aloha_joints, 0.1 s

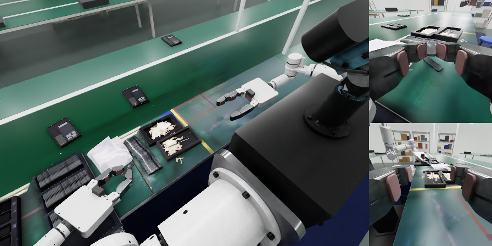R joints 112 -36 57 81 144 -71 80, 389 -238 149, 14 98 -12, 99 -14 0, 101. L joints -76 -73 60 -110 -94 90 72, 437 311 56, 42 -86 -30, -90 -44 0, 20. Camera -24 318 832, 52 -38 -76, -59 -81 -1
[-1.326, -1.271, 1.054, -1.923, -1.645, 1.568, 1.264, 0.20, 1.948, -0.624, 1.000, 1.415, 2.517, -1.233, 1.391, 1.00]

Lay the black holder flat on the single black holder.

[-1.332, -1.278, 1.046, -1.917, -1.636, 1.583, 1.273, 0.19, 1.946, -0.627, 1.000, 1.422, 2.517, -1.226, 1.391, 1.00]
